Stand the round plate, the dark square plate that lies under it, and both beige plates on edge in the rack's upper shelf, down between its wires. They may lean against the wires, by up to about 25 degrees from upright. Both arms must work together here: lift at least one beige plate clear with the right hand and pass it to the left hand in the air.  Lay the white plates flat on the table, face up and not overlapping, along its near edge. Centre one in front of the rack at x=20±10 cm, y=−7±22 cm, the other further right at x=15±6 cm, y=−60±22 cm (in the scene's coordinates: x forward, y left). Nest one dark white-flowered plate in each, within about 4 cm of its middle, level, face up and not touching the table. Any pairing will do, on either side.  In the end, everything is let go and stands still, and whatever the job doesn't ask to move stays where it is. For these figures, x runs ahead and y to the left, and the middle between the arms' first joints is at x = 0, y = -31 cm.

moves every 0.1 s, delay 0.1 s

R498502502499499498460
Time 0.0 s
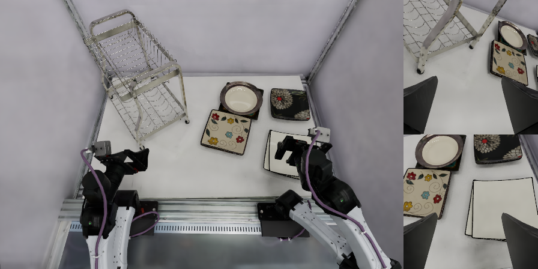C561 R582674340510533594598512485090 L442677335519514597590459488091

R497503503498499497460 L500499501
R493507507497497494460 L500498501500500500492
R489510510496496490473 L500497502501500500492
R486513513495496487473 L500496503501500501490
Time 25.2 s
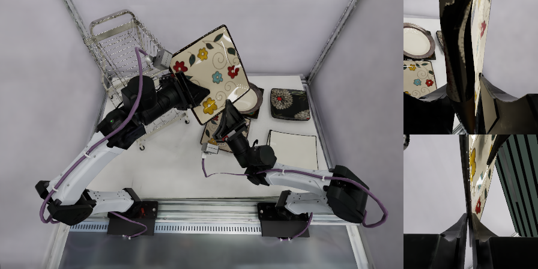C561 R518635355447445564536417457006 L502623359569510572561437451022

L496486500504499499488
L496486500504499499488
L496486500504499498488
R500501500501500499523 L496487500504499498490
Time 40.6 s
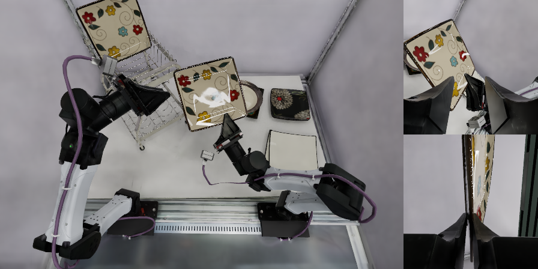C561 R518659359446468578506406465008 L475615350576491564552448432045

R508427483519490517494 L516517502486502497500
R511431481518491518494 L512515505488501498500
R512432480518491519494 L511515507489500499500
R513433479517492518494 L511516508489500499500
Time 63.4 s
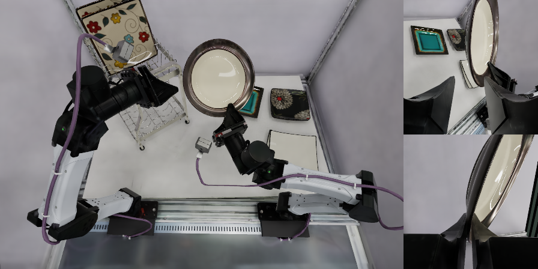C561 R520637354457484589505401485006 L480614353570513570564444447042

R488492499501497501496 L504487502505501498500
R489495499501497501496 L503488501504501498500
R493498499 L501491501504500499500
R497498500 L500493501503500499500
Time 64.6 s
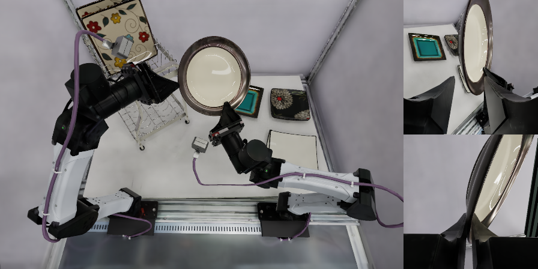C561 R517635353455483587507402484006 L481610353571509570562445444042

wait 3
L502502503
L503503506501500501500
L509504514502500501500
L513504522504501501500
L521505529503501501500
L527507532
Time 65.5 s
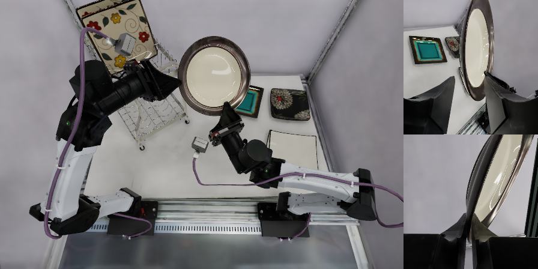C561 R517635353455483587507402484006 L483610357571508570563447443042

L531508532
L531504530
L528497527503499499500
L525491524505498498500
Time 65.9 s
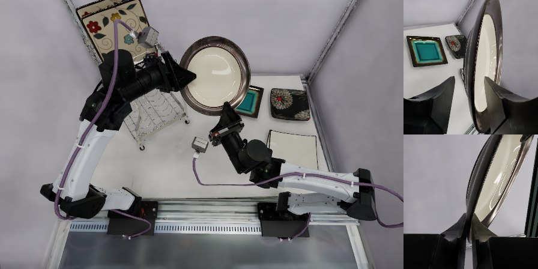C561 R517635353455483587507402484006 L492615367572512568563447443042

L515489515505498497460
L507490508504498498460
L501492503503498498472
R497501499 L500494501502499499487
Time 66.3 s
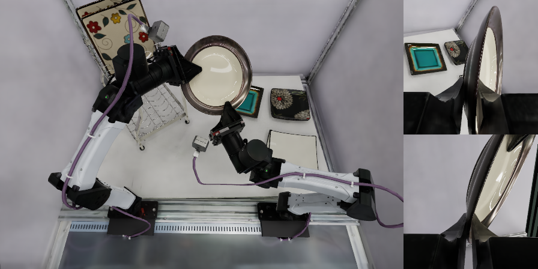C561 R517635354456482588508402484006 L497614372572510569563448442015

R497502499 L500495502502499499487
R497502499 L500495502502499499487
R497502499500499498523 L500495502
R497502499500499498523 L500495501
R497502499500499498520 L500495501
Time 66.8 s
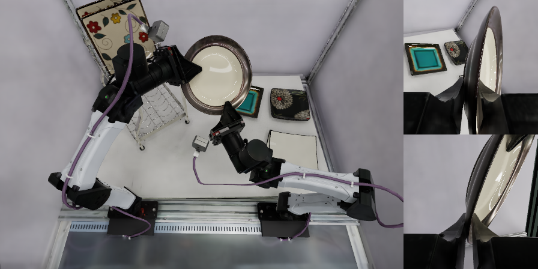C561 R517634353456481588509402483026 L498616373571511569564448443014

R498505500 L500490499503499497490
R497505500 L499489498503500497490
R498505500 L499489498503500497490
R498505500 L499489498503500497490
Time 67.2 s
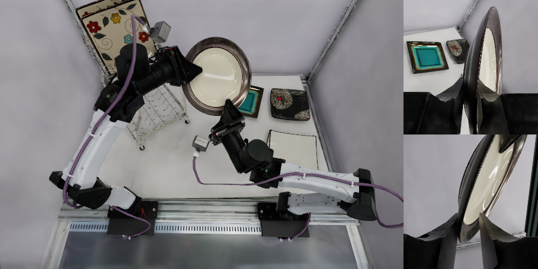C561 R517634353456481588509402483028 L498616373571512570564448443014

R500506496 L499490498503500497490
R502507492 L499490498503500497490
R509510480 L499490499503500497490
R515514471 L498492499502500498490
R521528474496505497507 L494493502503499500490
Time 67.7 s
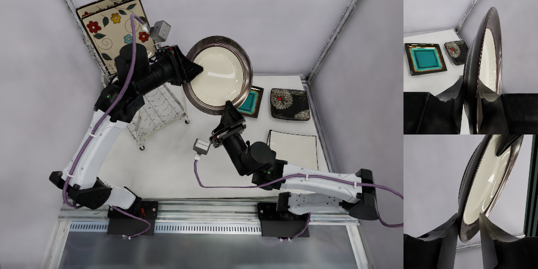C561 R517633347451480585510402482028 L498614373571509569563448442014

R525539484494511496507 L490492503504499501490
R524551503491517495505 L486490506506499501490
R520561516488520493500 L482487508506499501490
R516565522487521492500 L483485506506500500490
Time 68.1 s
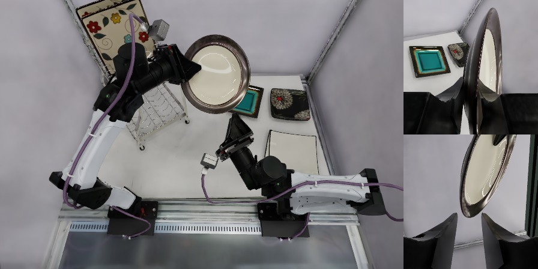C561 R522637342453481586511402484034 L496615375570509571565451443014

R514566527487521494500 L483480504507501500490
R515568530487521494500 L484477503509503500490
R516567532487520494500 L482475504509503500490
R517565532487519496500 L481477507510503501490
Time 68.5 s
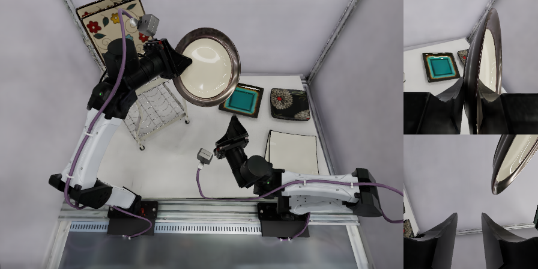C561 R523651350466491594505400492034 L488611379566506575569457442014

R517564532487519496500 L481479509510503502490
R517566532487518495500 L481480509510504503490
R518567532487518494500 L481479509510504503490
R519566532487517494500 L481479509511504503490
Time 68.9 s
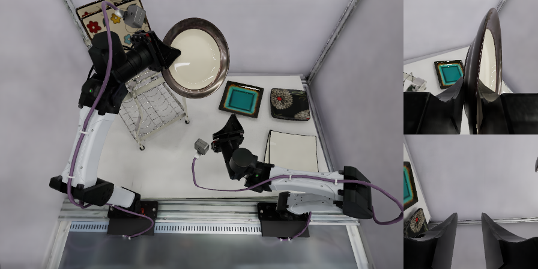C561 R525663360478499597504400500034 L480607383564502577572464441014

R519565531487517495500 L481479508511504502490
R519564530487516495500 L481480508511504503490
R520562529487515496500 L481479509511503503490
R520557529488515497500 L481479509511503503490
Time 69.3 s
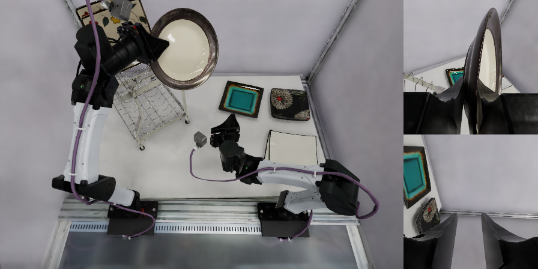C561 R526675368487508599502400509034 L473603387563498578574470439014

R520553529489515499500 L480480509511503504490
R520551529490515499500 L479482509511503504490
R521551527490514499500 L479483509511503504490
R523551526490514499500 L479486509510503505490
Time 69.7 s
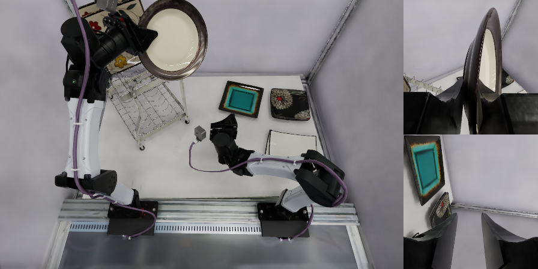C561 R529690379498519598502402519034 L464598392562491578576480438014

R523550526490514499500 L478487509510503505490
R523550526490514499500 L478487510510502505490
R525551525490514498500 L477489510509502506490
R526552523490514498500 L477490510509501506490
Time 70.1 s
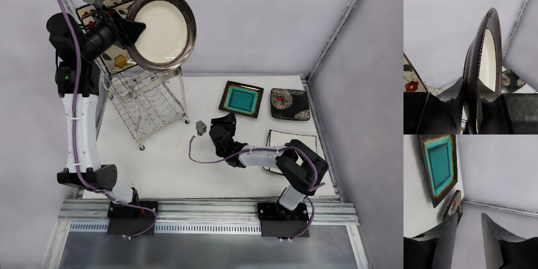C561 R531700387504525597505403525034 L457595395562487578577488437014

R527552522490514497500 L476491511509501506490
R528552522490514497500 L475496511508501507490
R529553521490514497500 L474499512507501508490
R530553520489514497500 L474502512507501508490
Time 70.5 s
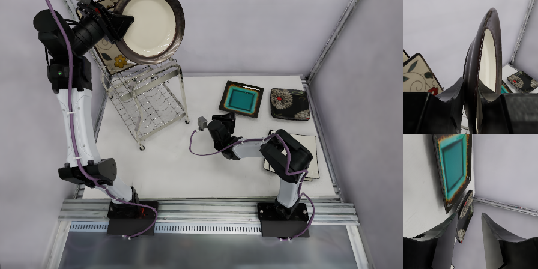C561 R534713397512533594507406532034 L447592400562483577578500438014

R530549518490513497500 L474505512506501508490
R529544515491512497500 L476506511505501508490
R528538511493511497500 L479508511504501507490
R527533507493510496500 L483509511502501506490
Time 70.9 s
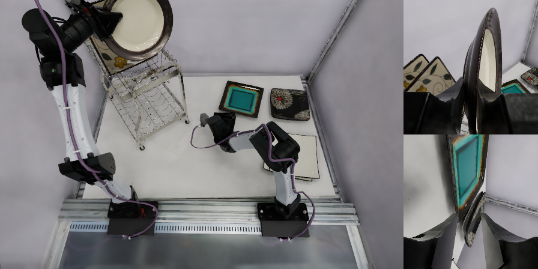C561 R536723405517538591510408537034 L440592403563482576578511438014

R525528504494509496500 L485509509501501505490
R524523502495508496500 L486509508501500504490
R524521500496508496500 L486508507500499504490
R523520499496508495500 L487508506500499503490
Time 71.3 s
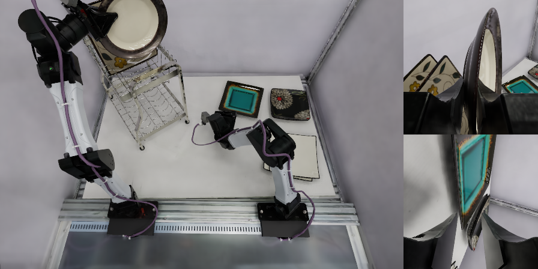C561 R537726407517540590511408539034 L436593404564482574576517438014

R523520499496508495500 L487510508
R522518500497508495500 L486511509498499502490
R523518500497508496500 L485513511497498502490
R523517499497508495500 L487513511496498501490
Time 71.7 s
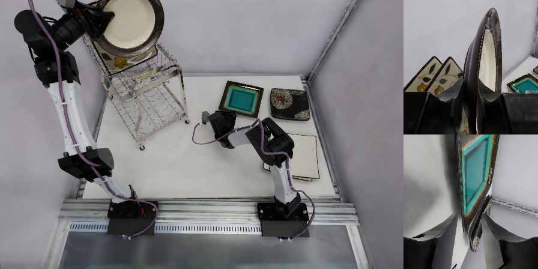C561 R538728409518541589511409540034 L434593405565481573575523438014

R522515497497507495500 L489512509496498500490
R521514496497507495500 L492509506496498499490
R520513495497507496500 L493507504496498499490
R521513495498507495500 L493507504496498499490
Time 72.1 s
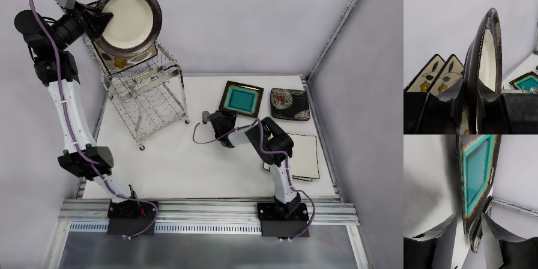C561 R538729410518542589511409540034 L433594406566482573575524439014

R521512495498507495500 L493508504495498498490
R520512495498507495500 L494508504495498498490
R516509495498506496500 L496508504495499498490
R511505494499504497500 L498507504496499499490
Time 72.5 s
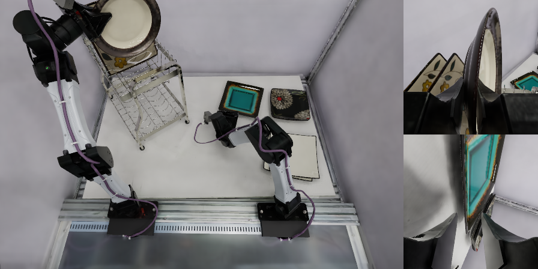C561 R542731410522542588511409541034 L432595406565483574576523439014

R506503495499503498500 L498504503497500499490
R504503495 L499502502
R502504496
R501504496 L501498498
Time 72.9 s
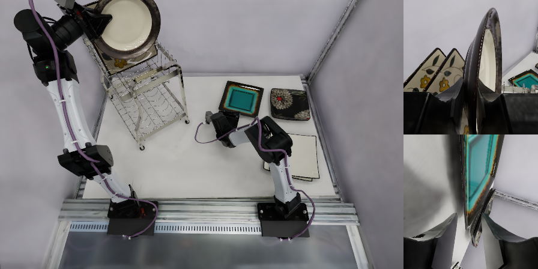C561 R543731410525541588510409540034 L431597407564485575576520439014

R500504497 L501497498
R499502498 L501497498
L501497498
L501497498
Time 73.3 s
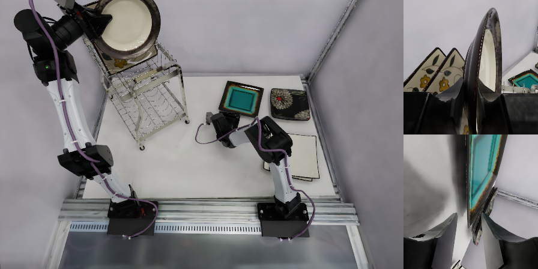C561 R544732409526542587510409541034 L431597408564485575576520439014

L501497498
L501497498
L501497498
R500500502 L500499498
R500501504 L499501498
R501502507 L497505498501500499490
R501504510 L496509498502501498490
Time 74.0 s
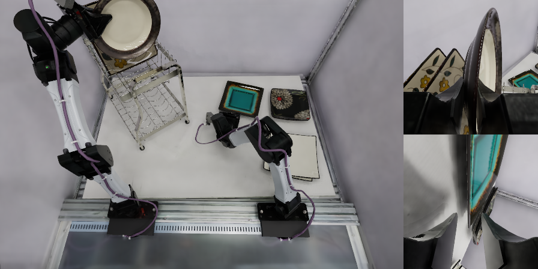C561 R544732409526542587510409541034 L431596407564484575576521439014

R502505514 L495514498501501497490
R502503519 L496513495502502498490
R499500524502498502500 L498512492504502499490
R497497527503497502500 L501512489505503500490
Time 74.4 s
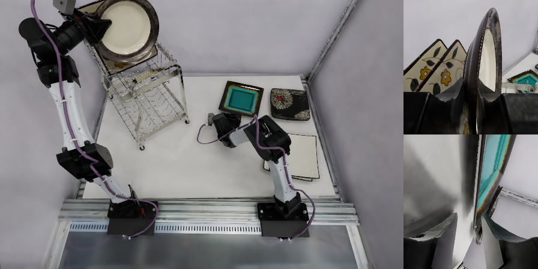C561 R547736410528544585509410543034 L428603410563484576577516439014

R496496528503497503500 L503517488505502500490
R497497528503497502500 L505522488505502501490
R497497528503497502500 L505527490504502501490
R498499527503496502500 L504528491504501502490
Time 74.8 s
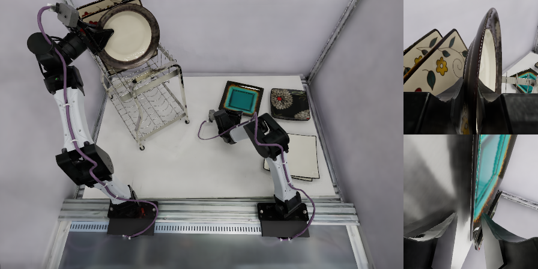C561 R548736416529543585510410542034 L428612409564482574577516438014

R497500523502496502500 L503527492504501502490
R497501521502496502500 L503525492503500501490
R496501516501496502500 L503519492504500502490
R495501512501496501500 L503514492504500502490
